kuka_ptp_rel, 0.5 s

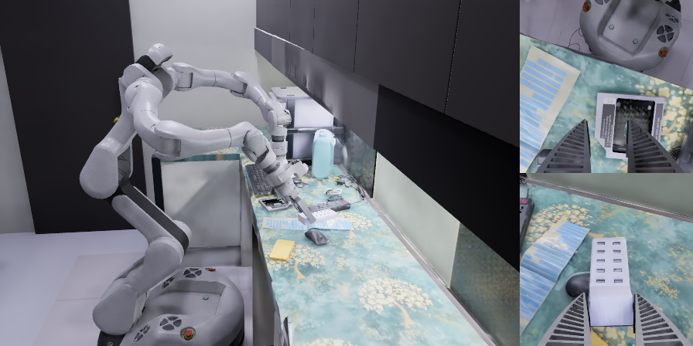R joints 8 -66 -66 -110 91 -53 -25, 613 -214 125, 53 18 -83, 45 -88 10, 64. L joints -32 41 101 -100 7 1 -73, 471 101 76, -1 -4 -100, -53 85 -3, 55. Camera 618 -1758 854, -11 93 -34, 99 12 0

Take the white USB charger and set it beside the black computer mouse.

R: PTP_REL {A1 -4.57, A2 4.15, A3 1.50, A4 6.89, A5 15.30, A6 8.35, A7 -18.45}
R: GRIP(46.7)
L: PTP_REL {A1 -6.84, A2 -3.79, A3 9.19, A4 2.46, A5 -3.37, A6 -2.30, A7 3.95}
L: GRIP(55.7)
